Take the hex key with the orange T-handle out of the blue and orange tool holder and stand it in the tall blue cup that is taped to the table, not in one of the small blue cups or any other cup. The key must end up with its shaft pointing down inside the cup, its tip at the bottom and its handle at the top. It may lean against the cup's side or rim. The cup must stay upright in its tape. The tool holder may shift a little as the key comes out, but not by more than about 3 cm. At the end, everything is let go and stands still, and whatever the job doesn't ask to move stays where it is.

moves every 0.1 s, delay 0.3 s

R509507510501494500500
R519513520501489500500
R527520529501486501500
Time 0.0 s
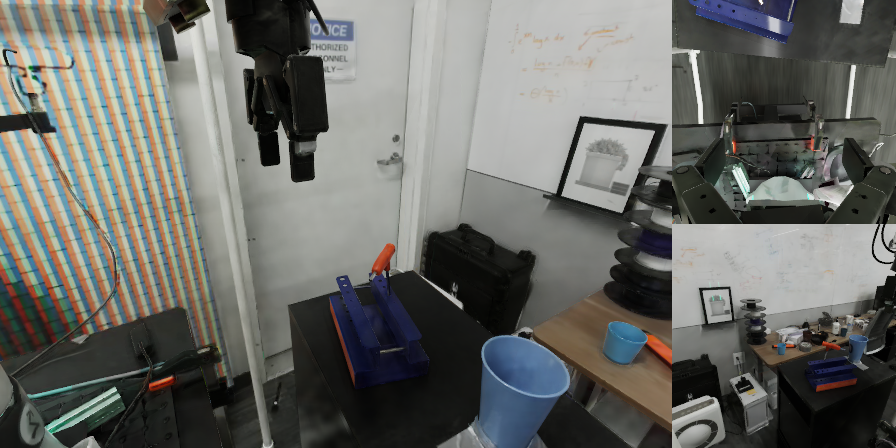C524 R486527335500600495549495413089e384442277

R532524534501485502500
R535525535501486502500
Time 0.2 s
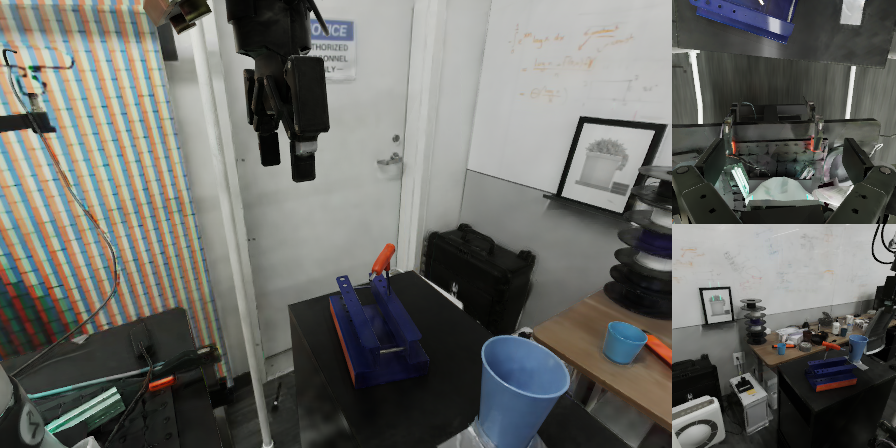C524 R487528337501600495551495414089e386441278

R537525536501486502500
R538525536501486502500
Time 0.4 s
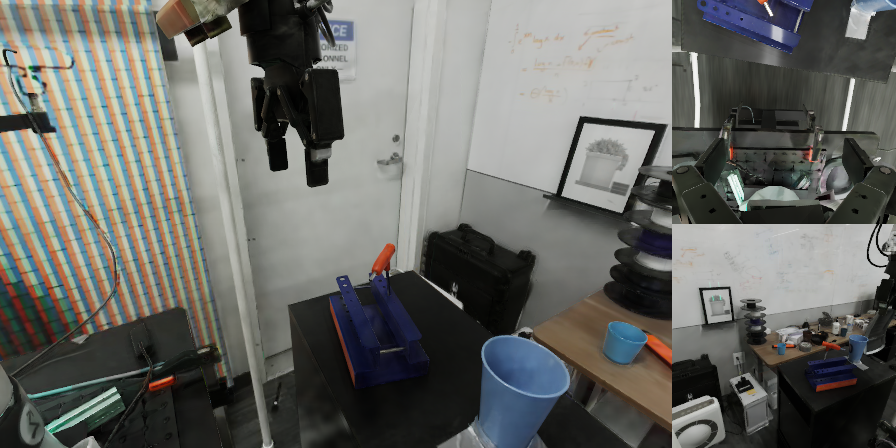C524 R490531340502600496557496418089e390439280

R537524536501486502500
R537526535501486501500
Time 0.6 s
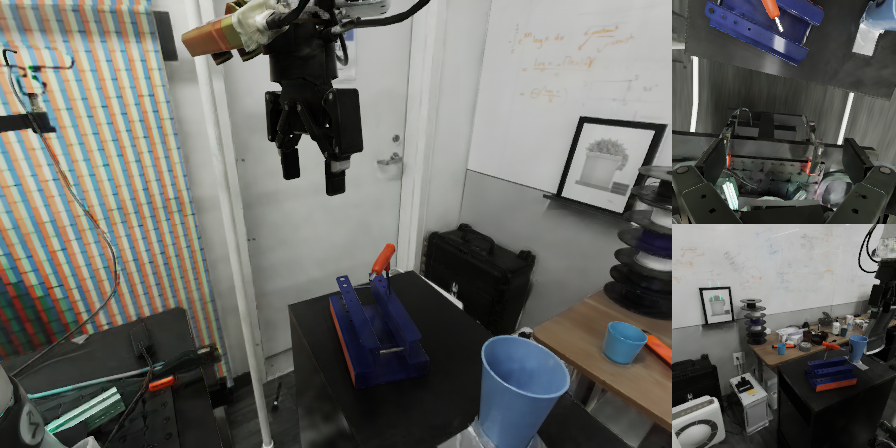C524 R494534344502600496561496421089e395437283

R536527535501486501500
R535528534501486501500
